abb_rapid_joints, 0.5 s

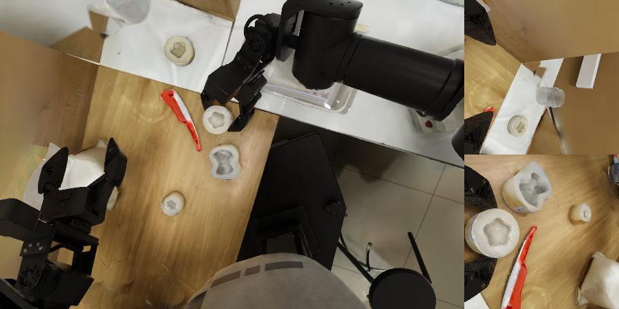R joints -42 -34 68 -84 -9 0 67, 328 3 25, -34 64 -69, 88 47 -1, 65. L joints 24 23 19 -158 62 73 32, 367 221 197, 79 -13 -60, -17 -99 -1, 92. Camera 281 -103 700, -6 15 -99, -35 -93 -12
T_ROB_R: MoveAbsJ [-42.0,-34.5,68.1,-83.5,-8.9,0.2,67.2], vmax, fine, tool0;
T_ROB_R: g_MoveTo 65.3;
T_ROB_L: MoveAbsJ [24.4,23.5,18.9,-158.2,62.2,73.5,31.8], vmax, fine, tool0;
T_ROB_L: g_MoveTo 92.4;

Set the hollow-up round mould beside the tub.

T_ROB_R: MoveAbsJ [-41.7,-34.5,67.7,-83.1,-8.9,-0.8,67.1], vmax, fine, tool0;
T_ROB_R: g_MoveTo 82.3;
